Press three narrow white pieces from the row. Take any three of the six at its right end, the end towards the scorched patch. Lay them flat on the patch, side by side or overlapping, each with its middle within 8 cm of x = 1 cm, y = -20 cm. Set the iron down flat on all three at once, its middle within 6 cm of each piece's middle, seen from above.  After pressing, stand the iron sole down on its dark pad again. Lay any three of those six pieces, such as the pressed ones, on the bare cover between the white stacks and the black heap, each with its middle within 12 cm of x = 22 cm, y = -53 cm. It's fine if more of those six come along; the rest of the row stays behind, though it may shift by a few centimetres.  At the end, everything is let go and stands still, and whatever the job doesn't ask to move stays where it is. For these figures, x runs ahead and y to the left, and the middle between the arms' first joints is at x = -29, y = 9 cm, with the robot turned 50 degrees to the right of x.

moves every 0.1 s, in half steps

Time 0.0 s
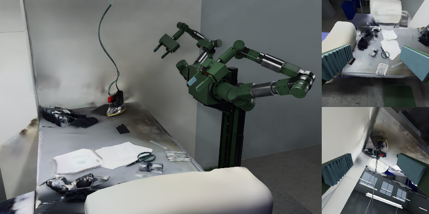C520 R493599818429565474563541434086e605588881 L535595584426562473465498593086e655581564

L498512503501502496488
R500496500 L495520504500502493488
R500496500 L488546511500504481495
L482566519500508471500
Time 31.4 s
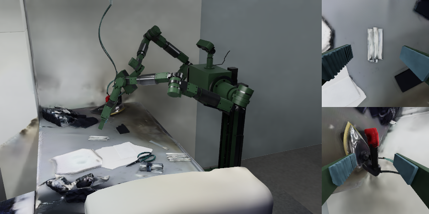C520 R421651752437564544443423530072e478561789 L412675655460591505510500599086e518596621

hold
hold
hold
hold
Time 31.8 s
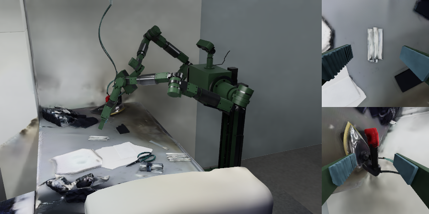C520 R421651752437564544443423530072e478561789 L412675655460591505510500599086e518596621

done
